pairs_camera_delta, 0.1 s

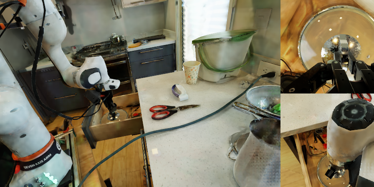R -165 117 815, 16 86 48, -64 -28 72, 15. Camera 373, -16 -86 -49

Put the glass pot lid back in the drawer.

position x=+8 y=+1 z=+9 rotation rx=+0.1 ry=+0.4 rz=+0.5 grip=-15
